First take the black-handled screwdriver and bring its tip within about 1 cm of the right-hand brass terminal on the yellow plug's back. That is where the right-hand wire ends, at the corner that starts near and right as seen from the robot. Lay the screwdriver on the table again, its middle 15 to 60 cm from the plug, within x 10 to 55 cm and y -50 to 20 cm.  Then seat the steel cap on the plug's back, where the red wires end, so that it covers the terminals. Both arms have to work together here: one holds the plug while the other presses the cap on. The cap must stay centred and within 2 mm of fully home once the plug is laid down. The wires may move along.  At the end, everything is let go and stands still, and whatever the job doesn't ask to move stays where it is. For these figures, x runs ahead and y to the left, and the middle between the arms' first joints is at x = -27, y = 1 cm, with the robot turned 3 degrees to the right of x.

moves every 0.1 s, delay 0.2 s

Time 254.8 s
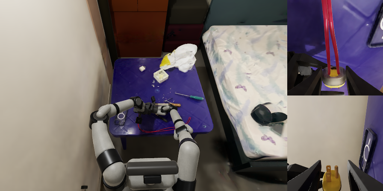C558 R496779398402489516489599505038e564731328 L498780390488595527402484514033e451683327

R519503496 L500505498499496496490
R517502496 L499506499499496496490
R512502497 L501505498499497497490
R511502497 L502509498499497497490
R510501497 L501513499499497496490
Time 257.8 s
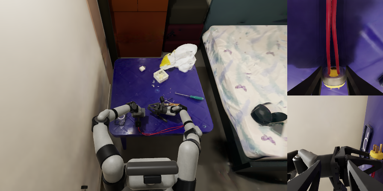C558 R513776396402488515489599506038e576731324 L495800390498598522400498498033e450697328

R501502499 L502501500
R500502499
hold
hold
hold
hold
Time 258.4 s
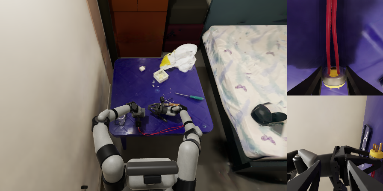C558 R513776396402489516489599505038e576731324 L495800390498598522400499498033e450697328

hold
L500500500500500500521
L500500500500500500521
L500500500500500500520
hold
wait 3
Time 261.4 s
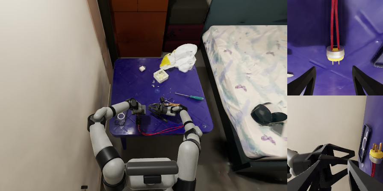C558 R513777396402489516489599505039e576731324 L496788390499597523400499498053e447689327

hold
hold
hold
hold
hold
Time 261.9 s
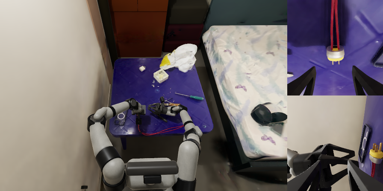C558 R513777396402489516489599505039e576731324 L496788390499597523400499498053e447689327

done
